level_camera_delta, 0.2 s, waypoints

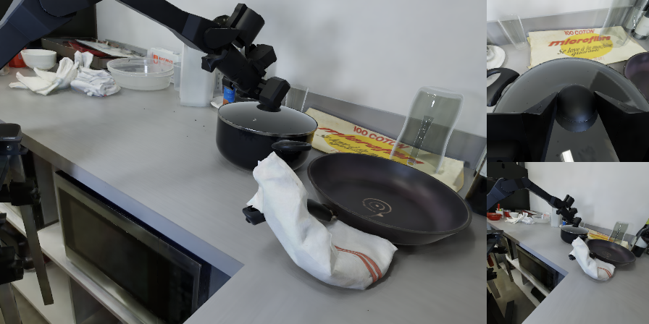R 89 199 777, 66 57 49, 60 -1 -80, 42. Camera 350, 5 43 90, 99 -12 0

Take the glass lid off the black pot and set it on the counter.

R500490500500500500458
